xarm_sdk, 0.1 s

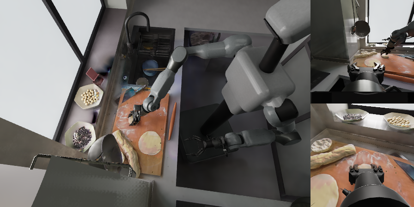R 750 -94 237, 57 -3 -82, -4 -100 1, 67. L 419 216 366, 95 -14 -28, -15 -99 0, 89. Camera 660 370 1468, -10 -41 -90, -97 24 0
right.set_servo_cartesian([750.2, -94.1, 237.1, 179.2, -34.5, -1.8])
right.set_gripper_position(640)
left.set_servo_cartesian([419.0, 216.1, 365.7, -179.9, -73.9, -8.8])
left.set_gripper_position(850)

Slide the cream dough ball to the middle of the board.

right.set_servo_cartesian([723.5, -75.3, 237.5, 179.6, -34.2, -1.9])
right.set_gripper_position(646)
